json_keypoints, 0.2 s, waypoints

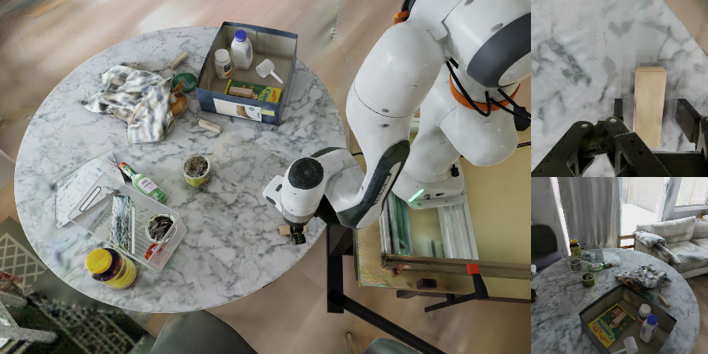R 336 170 16, 0 0 -100, -22 98 0, 53. Camera 395 498 992, 3 -45 -89, -100 -7 0
{"arm": {"points": [336.5, 169.5, 135.9, 344.2, 133.9, 15.8, 328.2, 205.4, 15.9]}}

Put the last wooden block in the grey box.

{"arm": {"points": [337.5, 168.8, 135.6, 345.6, 133.0, 15.8, 329.0, 203.4, 15.5]}}
